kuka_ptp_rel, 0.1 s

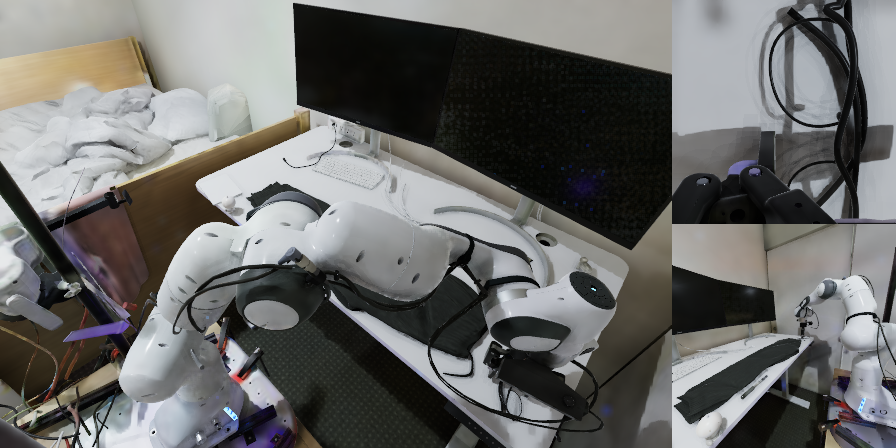R joints -51 31 3 -89 1 119 -61, 465 -509 16, 1 4 -100, -23 97 4, 71. Camera -37 -471 773, 53 53 -66, 70 -71 0

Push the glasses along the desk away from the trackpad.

PTP_REL {A1 0.00, A2 0.22, A3 -0.01, A4 -0.05, A5 0.01, A6 0.25, A7 -0.01}
GRIP(71.0)
